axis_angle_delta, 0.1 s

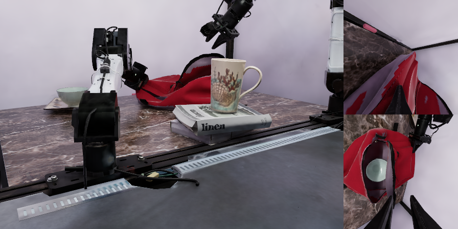R 369 -158 242, 65 23 -73, 69 22 68, 35. L 598 0 84, 45 -82 -37, -12 -46 88, 0. Camera -552 563 269, 83 -49 -25, -51 -86 -1

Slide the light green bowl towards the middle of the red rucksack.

right position: -0.8 -0.7 -1.8; rotation: -0.38 0.93 -0.04 10.2; gripper: 3.6
left position: -0.2 -0.1 -0.7; rotation: 0.81 0.57 0.13 1.2
